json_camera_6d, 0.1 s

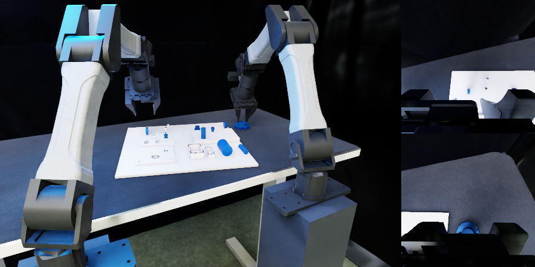R 161 -54 1038, -9 62 78, 99 -6 16, 29. L -190 -73 908, -9 46 88, 99 -7 14, 60. Camera 344, -1 -94 -35
{"right": {"position": [0.161, -0.054, 1.038], "rotation": [-0.145, -0.779, 0.610, 0.986, -0.059, 0.159], "gripper": 0.029}, "left": {"position": [-0.190, -0.073, 0.908], "rotation": [-0.125, -0.885, 0.449, 0.988, -0.068, 0.141], "gripper": 0.060}}

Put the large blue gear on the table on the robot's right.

{"right": {"position": [0.162, -0.053, 1.036], "rotation": [-0.149, -0.774, 0.615, 0.986, -0.065, 0.157], "gripper": 0.000}, "left": {"position": [-0.189, -0.053, 0.907], "rotation": [-0.127, -0.854, 0.504, 0.988, -0.061, 0.145], "gripper": 0.060}}
